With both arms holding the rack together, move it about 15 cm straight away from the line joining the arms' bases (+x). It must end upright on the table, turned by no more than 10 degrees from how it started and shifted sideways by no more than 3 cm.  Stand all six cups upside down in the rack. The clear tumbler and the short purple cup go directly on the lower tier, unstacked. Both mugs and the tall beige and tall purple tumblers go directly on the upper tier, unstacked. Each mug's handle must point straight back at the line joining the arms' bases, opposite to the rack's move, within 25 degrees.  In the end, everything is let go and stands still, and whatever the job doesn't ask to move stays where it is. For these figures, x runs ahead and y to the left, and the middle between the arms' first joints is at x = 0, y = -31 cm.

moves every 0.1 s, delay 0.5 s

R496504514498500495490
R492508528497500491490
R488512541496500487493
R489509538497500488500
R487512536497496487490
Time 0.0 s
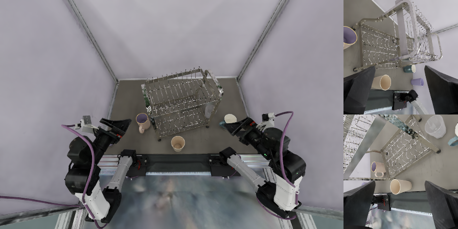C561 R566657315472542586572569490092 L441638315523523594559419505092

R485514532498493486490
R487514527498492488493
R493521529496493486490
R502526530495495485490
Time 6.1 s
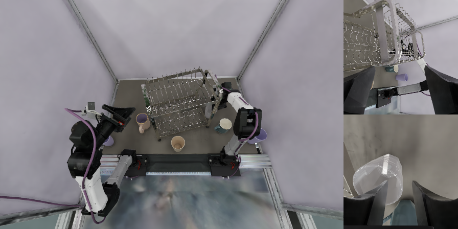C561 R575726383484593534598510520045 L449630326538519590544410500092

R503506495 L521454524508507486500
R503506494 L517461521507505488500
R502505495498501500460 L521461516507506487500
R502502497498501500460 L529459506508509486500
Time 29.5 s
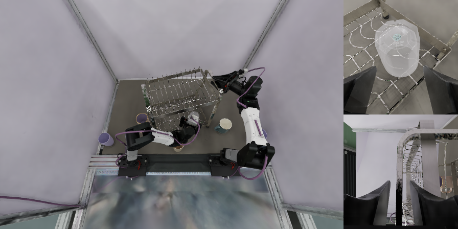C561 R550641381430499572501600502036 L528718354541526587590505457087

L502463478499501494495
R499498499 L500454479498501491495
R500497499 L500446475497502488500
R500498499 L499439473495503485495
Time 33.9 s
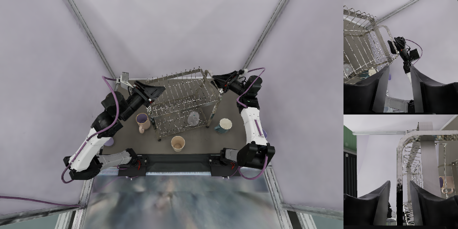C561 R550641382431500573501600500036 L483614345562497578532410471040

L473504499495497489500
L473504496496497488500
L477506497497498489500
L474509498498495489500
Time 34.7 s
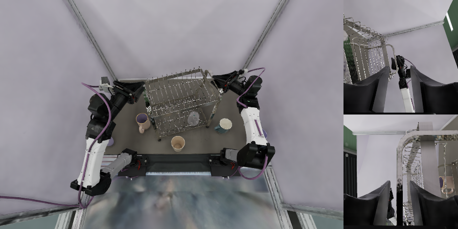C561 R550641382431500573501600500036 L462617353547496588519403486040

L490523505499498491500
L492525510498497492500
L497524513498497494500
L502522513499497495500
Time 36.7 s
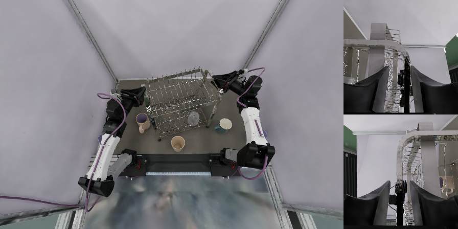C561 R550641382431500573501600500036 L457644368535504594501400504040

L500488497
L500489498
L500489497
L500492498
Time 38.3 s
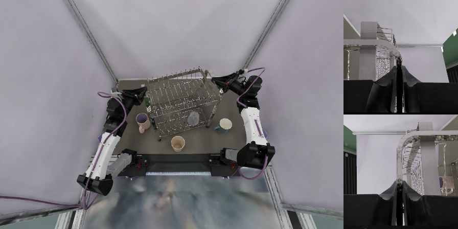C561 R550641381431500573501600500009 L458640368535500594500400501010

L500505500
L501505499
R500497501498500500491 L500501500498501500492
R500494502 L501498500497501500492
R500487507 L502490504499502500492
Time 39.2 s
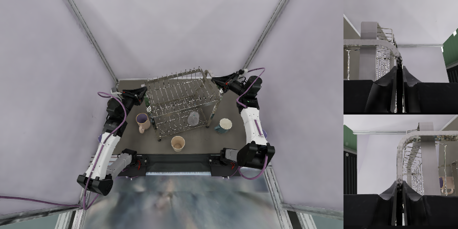C561 R550641382431500572500600501009 L458640368535501594500400501010

R500478543503502501491 L502473541508502499491
R499479533504502501491 L502474531510502499491
R499480534504502501491 L501475532510502499491
R499480535504502501491 L500476535510502499491
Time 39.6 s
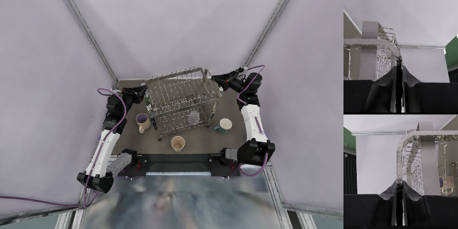C561 R550640384431502572501600499009 L458640370535505594501400505010

R498480533504502501491 L500477533509502499491
R499481537505502501491 L500479537510501499491
R499482534505502501491 L500481535510501500491
R498482529505501501491 L500481530509501500491
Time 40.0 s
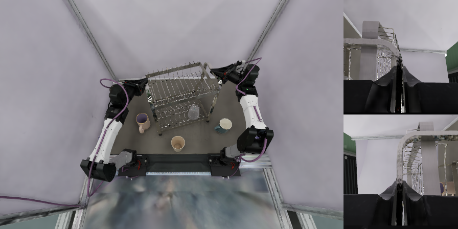C561 R550639397430503572501600497009 L459639383535507593500400508010

R498485526505502501491 L499485528509501500491
R498487520505502501491 L499488523508501500491
R497488518505501501491 L499491520507501500491
R497491515505501501491 L499494518506500500491
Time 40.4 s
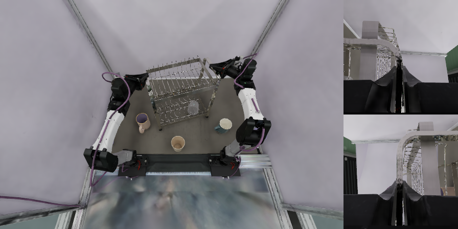C561 R550639407430503572501600497009 L458639393535507593500400507010

R497493513504501501491 L499497515506500500491
R497495510504501500491 L498499512505500500491
R497494508503501500491 L498499510504500500491
R497497506 L498502509503500500491
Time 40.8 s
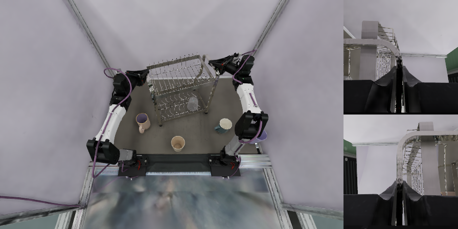C561 R550640414430502572501600498009 L459639400535506593500400506010

R497499506501501500491 L498505508
R497501505 L499508508
R497502505 L499508507
R497501505 L498508507
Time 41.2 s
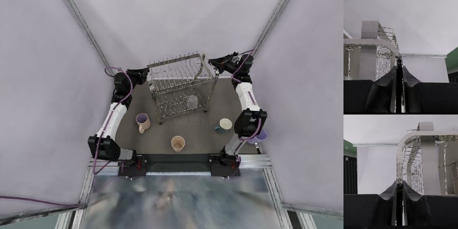C561 R550641417430500572501600500009 L459640403536504593500400504010

R497501505 L498508507
R497501505 L499507507
R497501505 L499507507
R497501504 L498507507
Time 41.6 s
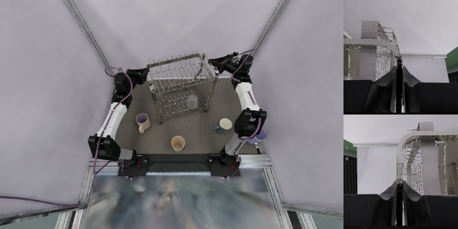C561 R550641418430500572501600500009 L459640403536503593500400503010

R497501504 L498507507
R497501504 L499507506
R497501503 L499507504
R498501502 L500507503
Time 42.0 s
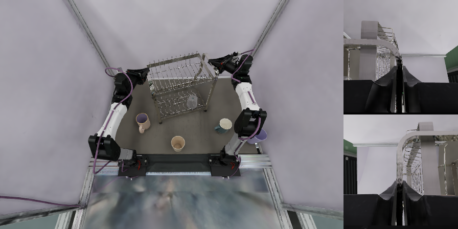C561 R550641418430500572501600501009 L459640403536502593500400502010

R498501502 L500507503
R498501501 L500507502497499500492
L500507502497500500492
L500507501497500500492
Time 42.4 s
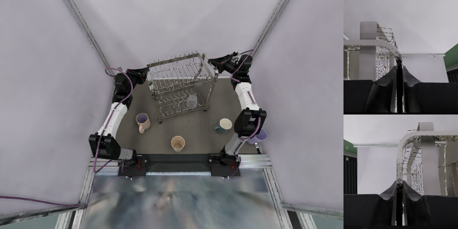C561 R550641418431499572500600501009 L458640404536500593500400500010

L500507501497500500492
R499500501499500500526 L500507501497500500527
R499500501499500500526 L500507501497500500527
R499500500499500500523 L500506501497500501524
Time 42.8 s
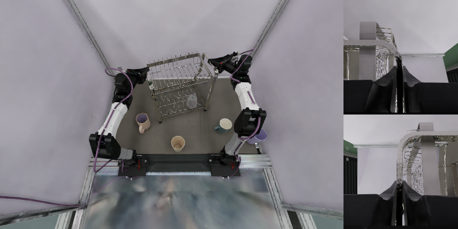C561 R550641419431499572500600501009 L458640405536499593499400499010

R505501499 L500495497
R509501498 L500493496
R507501498 L500494496
R506501498 L500494496
R510501492499497500500 L498495489500502501500
R513500487500494500500 L495497481500505501500
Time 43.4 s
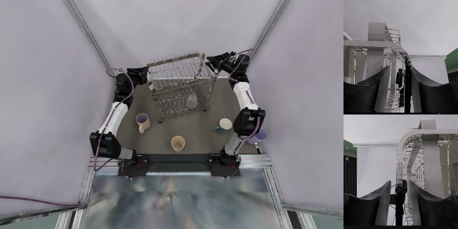C561 R547641419431499572500600501034 L458643406536502593499400503036

R522502486498496500500 L486507474497505505500
R529504487497498501500 L479516470496504508500
R525505489496500501500 L481520473496503509500
R524494484497503501500 L486526476494504512500
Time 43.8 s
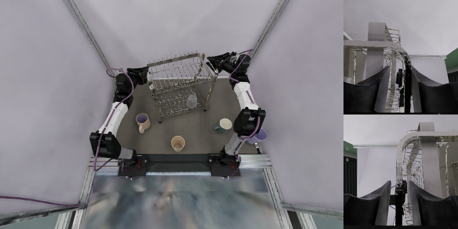C561 R549641420431500573500600501034 L458643406536503593499400503036

R521482479498506501500 L489531479492504514500
R522471473500508501500 L491524478494505516500
R515472476502506501500 L496507481499505512500
R509470474502508501507 L497503479501506512500
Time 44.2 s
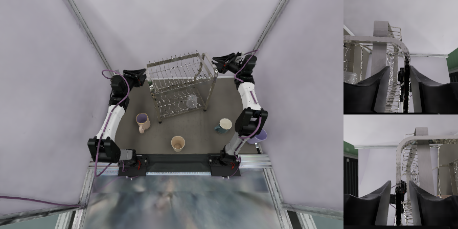C561 R558642419432500573500600500034 L453643400536506593502400505037

R505472475502511502507 L497505480501507513500
R506472474501514503505 L494508479500506514500
R498470469502516503500 L494510478499506515500
R490470466503516503500 L495511477499507516500
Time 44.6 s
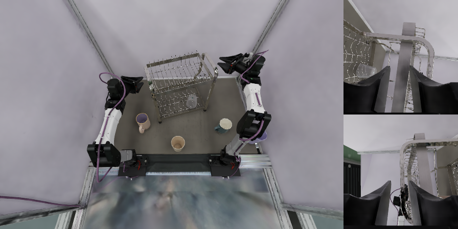C561 R566638415437501577500600499034 L447655395534523591514403519037

R485476467503516503500 L496512478498507515500
R477485469502514504507 L495513480498507515500
R474493471501512504507 L495513481498507515500
R474500473500512505506 L495512482498507515500
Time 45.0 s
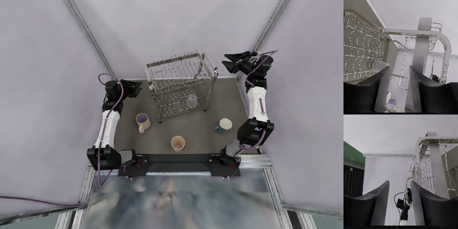C561 R568630409443498582500600503040 L445660391534532589524406525037

R484503484499510504500 L496504488501506511500
R484504483500509504500 L495504489501505511500
R483505481501508504500 L493505490501504512500
R475508475501507505500 L492509488499504514500
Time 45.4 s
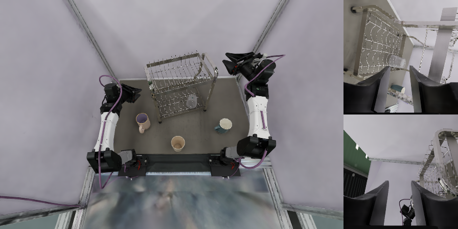C561 R562618395455491589500599510044 L442669383532546583540414533037

R481503480502505504500 L493503492501504511500
R484499478503505503507 L493505493501504511505
R483502479503504503507 L493505493501504511505
R475507475502502503505 L491509492499504513500
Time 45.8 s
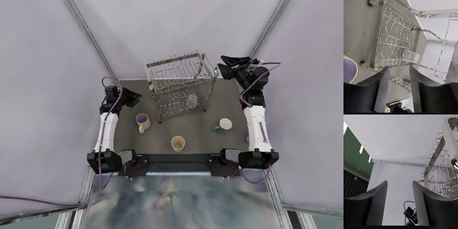C561 R555617388462488592499599512047 L441676378531556577550422537037

R478505477502501502500 L492506494500504511500
R482502476504501502500 L492508493499504511500
R483503475504501502500 L492510494499504511500
R476507470504498502500 L492513493498505513500
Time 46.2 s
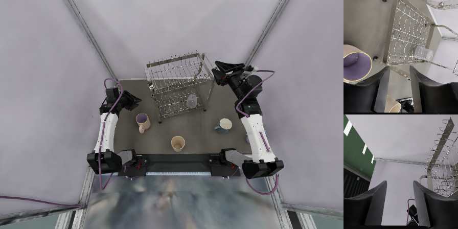C561 R547617379464485592496599514051 L439681374528565571559430540039

R481504475504498502500 L493511496499504511500
R484502475505498502500 L493514495497504511500
R484502473505497502500 L493517494496504511500
R478505467504494501500 L493520493495505512500
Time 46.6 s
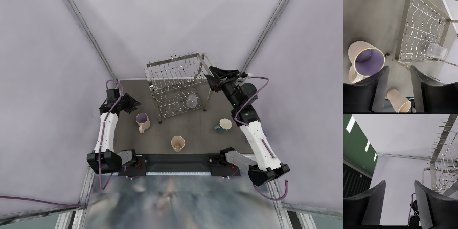C561 R539617371462483591493599515053 L437685370524571566567439542041

R483503474504496501500 L496517496496505510500
R486503474504496501500 L495518496495506510500
R486504472504496501500 L494519495494506511500
R482506466504494501500 L493522494493506512500
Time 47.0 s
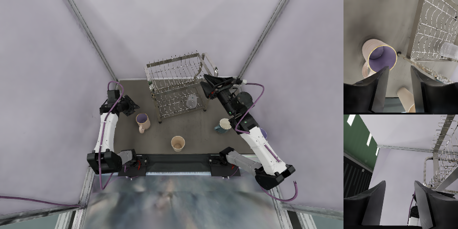C561 R531619361457481588491598517053 L434690366516578561574450544041

R480507465503491501500 L494522494493506512500
R483506470502492501500 L494519496494506511500
R486505476502493501500 L495516498495505510500
R487505480501494501500 L496513500497504508500
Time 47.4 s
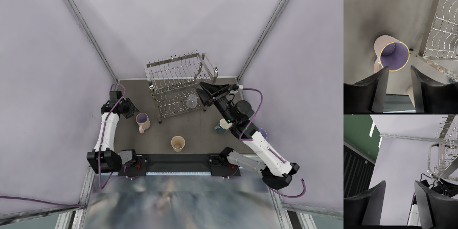C561 R525619350450477583488597520053 L432696362511584553580461545041

R488505483501494501500 L498511501498504507500
R490505486501495500500 L498509502499503506500
R493504491501497500500 L499506504500502504500
R496504495 L501507505500503503500
